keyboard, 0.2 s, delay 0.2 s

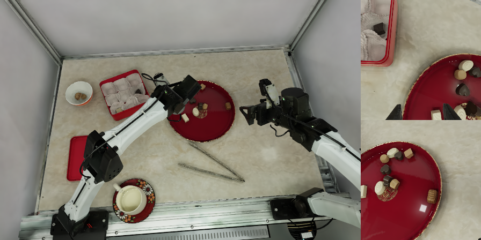R 262 744 378, -44 63 63, 89 20 42, 90. L -47 795 434, -17 81 57, 88 -13 46, 40. Camera 927, 0 92 40, 100 0 0

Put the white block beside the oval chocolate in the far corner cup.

L> d20 f12 s15 x1
